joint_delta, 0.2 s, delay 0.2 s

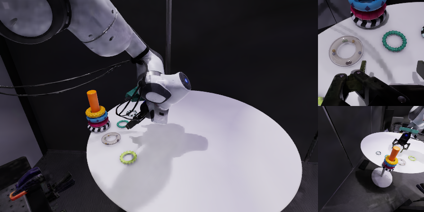R joints -13 47 10 -94 37 115 45, 601 103 56, -23 67 -71, 95 30 -2, 87. Camera 205 -498 539, 59 64 -49, 72 -69 -2

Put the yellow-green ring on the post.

R448430480388508507426501
